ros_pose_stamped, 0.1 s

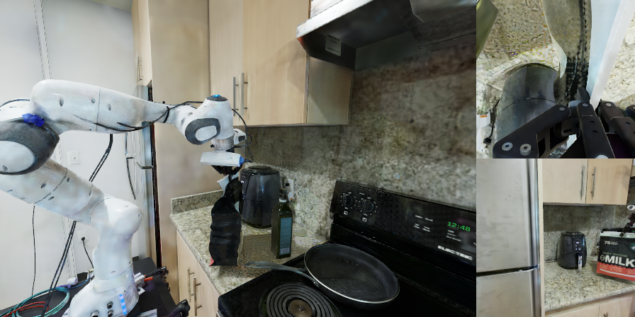R 423 -87 360, 36 32 -88, -63 78 3, 5. Camera -43 -743 558, 61 78 -14, 79 -62 0
pose: {position: {x: 0.4233, y: -0.0872, z: 0.3596}, orientation: {x: -0.318, y: 0.915, z: 0.094, w: 0.230}}
gripper: {position: 0.0054}

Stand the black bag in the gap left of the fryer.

pose: {position: {x: 0.4004, y: -0.0517, z: 0.3566}, orientation: {x: -0.298, y: 0.919, z: 0.080, w: 0.246}}
gripper: {position: 0.0002}
